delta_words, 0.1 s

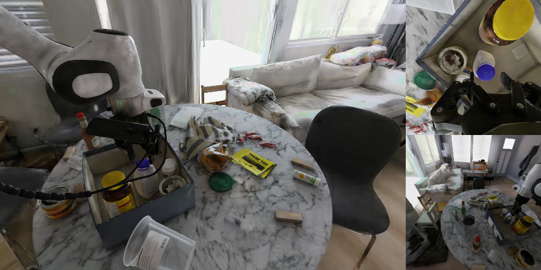R -181 402 448, 1 100 1, -97 0 23, 61. Camera 551, 0 57 82, 100 0 0

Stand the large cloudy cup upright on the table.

R left 8 up 56 near 20 tipnear 1 ccw 4 tipright 1 open 1
